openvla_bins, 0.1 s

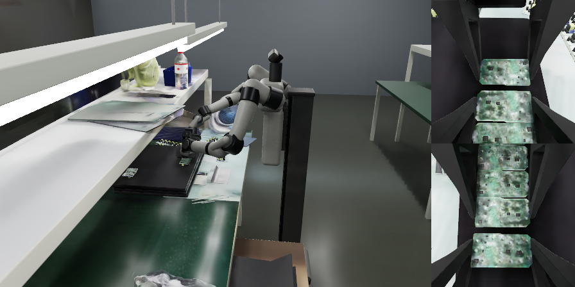R -142 41 2153, -7 95 -31, -99 -4 12, 53. L -148 59 2113, 11 21 97, 99 4 -13, 53. Camera 855, 0 -94 -34

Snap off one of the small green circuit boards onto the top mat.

126 126 128 127 128 129 36 128 128 128 128 128 128 36
